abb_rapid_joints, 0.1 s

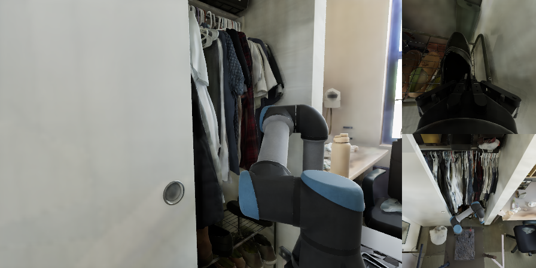R joints -243 -25 108 -204 -62 -61, 509 -446 -164, 62 -19 -76, 2 -97 26, 6. Camera -166 480 403, 80 -59 -11, -60 -80 -3
MoveAbsJ [-242.7,-25.0,108.1,-203.9,-62.1,-60.9], vmax, fine, tool0;
g_MoveTo 5.7;

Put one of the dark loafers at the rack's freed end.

MoveAbsJ [-242.7,-24.6,107.9,-203.8,-62.2,-61.0], vmax, fine, tool0;
g_MoveTo 20.7;
